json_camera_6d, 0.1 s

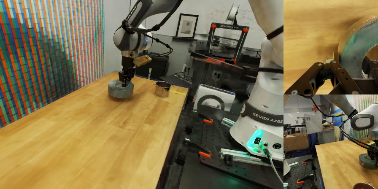R -88 -56 950, -13 89 45, -48 34 -81, 36. Camera 435, 10 -90 -43
{"arm": {"position": [-0.088, -0.056, 0.950], "rotation": [0.866, 0.318, -0.385, -0.483, 0.338, -0.808], "gripper": 0.036}}

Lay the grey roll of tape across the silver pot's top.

{"arm": {"position": [-0.032, -0.100, 0.937], "rotation": [0.870, 0.293, -0.396, -0.481, 0.333, -0.811], "gripper": 0.000}}
